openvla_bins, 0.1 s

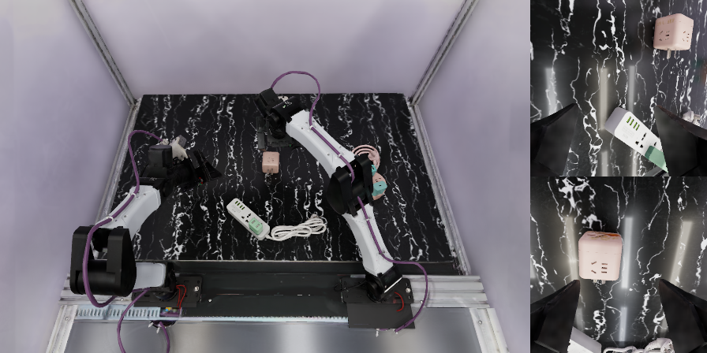R 44 -99 1016, 1 7 100, 100 -7 0, 82. L -181 3 983, 49 -23 84, 78 -32 -54, 82. Camera 955, -2 -50 -87

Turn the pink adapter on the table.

126 131 130 127 128 128 244 128 128 128 128 128 128 243
